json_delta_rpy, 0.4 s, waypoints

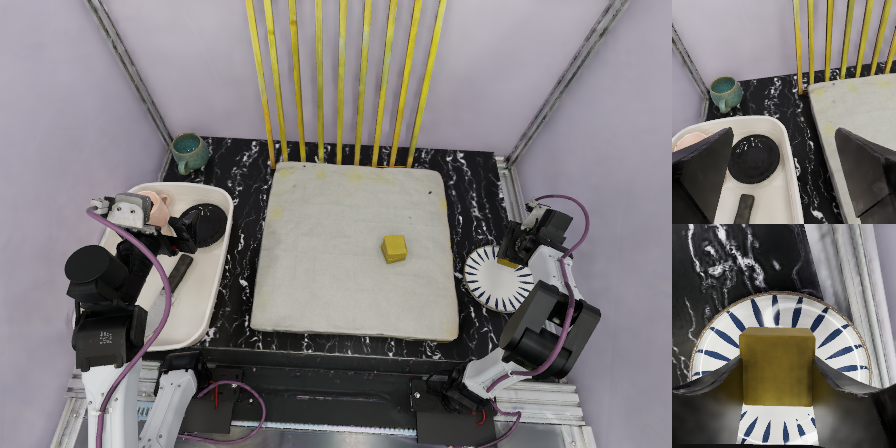R 361 -482 78, 55 -16 -82, -28 -96 0, 48. L 259 307 390, 99 -12 -2, -12 -99 -6, 87. Camera -88 -7 985, 49 1 -87, 5 -100 2

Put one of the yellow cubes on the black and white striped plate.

{"right": {"position": {"x": -1.6, "y": 1.6, "z": -5.3}, "rotation": {"roll": 0.1, "pitch": 0.1, "yaw": 0.3}, "grip": 0.52}, "left": {"position": {"x": 0.0, "y": 0.0, "z": 0.2}}}
